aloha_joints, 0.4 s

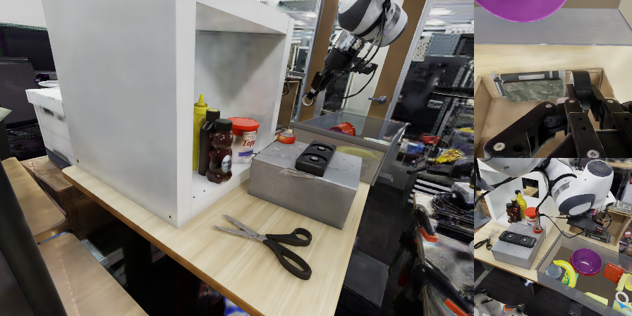R joints -40 2 9 -131 25 151 -44, 536 -288 209, 41 0 -91, 10 99 5, 18. Camera 310 588 313, 46 -79 -40, -84 -54 10
[-0.694, 0.040, 0.158, -2.278, 0.444, 2.642, -0.761, 0.20]

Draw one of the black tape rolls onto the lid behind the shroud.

[-0.655, -0.077, 0.182, -2.370, 0.320, 2.558, -0.539, 0.00]
